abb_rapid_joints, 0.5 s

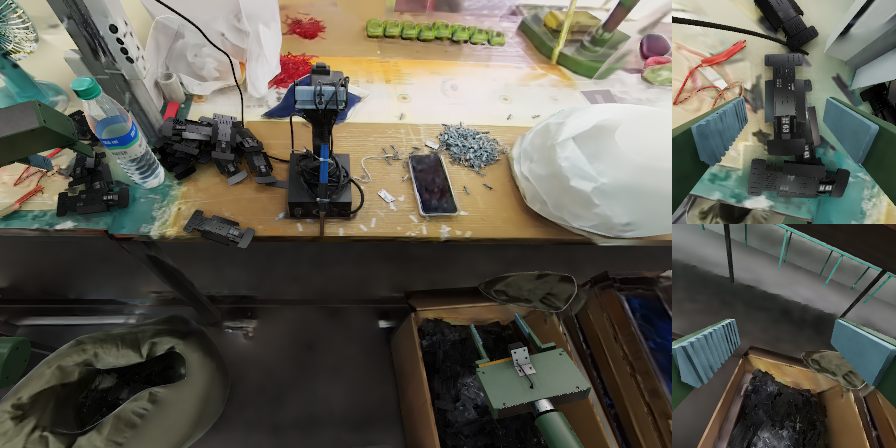R joints 71 -67 -83 -127 14 41 -7, 396 -400 623, 92 1 -38, 13 -95 29, 86. L joints -146 -82 104 -82 -14 108 -30, 715 434 800, 46 2 -89, 27 -96 12, 72. Camera 262 -39 1267, 52 -6 -85, -6 -100 4
T_ROB_R: MoveAbsJ [70.7,-67.0,-82.6,-127.1,14.5,40.5,-7.4], vmax, fine, tool0;
T_ROB_R: g_MoveTo 85.8;
T_ROB_L: MoveAbsJ [-145.7,-81.6,104.4,-82.0,-13.7,107.6,-30.4], vmax, fine, tool0;
T_ROB_L: g_MoveTo 71.5;

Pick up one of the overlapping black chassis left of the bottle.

T_ROB_L: MoveAbsJ [-143.5,-81.6,104.8,-83.7,-12.4,105.3,-31.0], vmax, fine, tool0;
T_ROB_L: g_MoveTo 70.5;
